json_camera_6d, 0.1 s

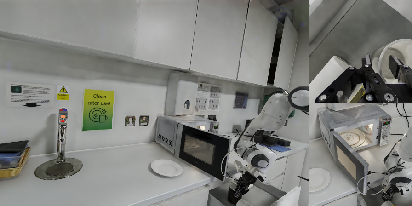R 512 565 940, -48 85 20, 34 -3 94, 36. Camera 474, 11 -99 -9
{"arm": {"position": [0.512, 0.565, 0.940], "rotation": [-0.808, -0.523, 0.271, 0.338, -0.034, 0.941], "gripper": 0.036}}

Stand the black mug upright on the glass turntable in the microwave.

{"arm": {"position": [0.509, 0.570, 0.941], "rotation": [-0.820, -0.515, 0.251, 0.323, -0.054, 0.945], "gripper": 0.000}}
